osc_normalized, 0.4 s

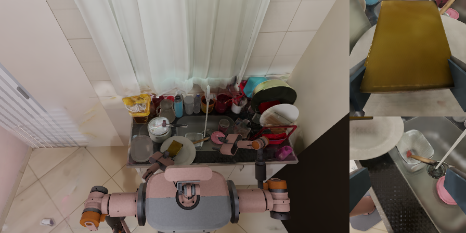R 419 -233 260, 39 58 -72, 84 -55 1, 78. L 387 79 193, 67 -46 -58, -57 -82 -2, 59. Camera -173 28 1504, 55 1 -84, -2 -100 -3

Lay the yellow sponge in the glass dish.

[0.002, -0.112, 0.018, 0.026, 0.001, -0.144, -1.00, -0.011, 0.397, -0.029, -0.053, -0.079, 0.772, -0.12]
